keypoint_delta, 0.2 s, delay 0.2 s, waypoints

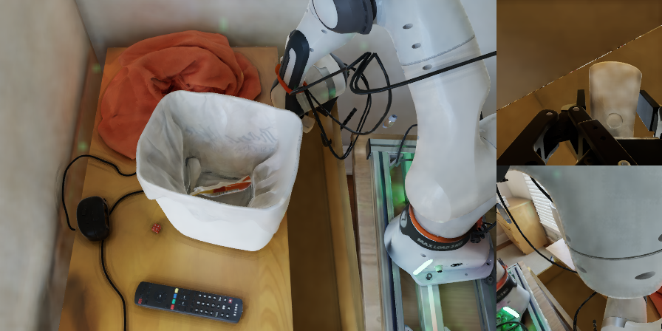R 153 1191 854, 7 100 1, -46 4 -89, 54. Camera 1022, 0 86 51, 100 0 0

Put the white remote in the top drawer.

R499511501500501504489499489
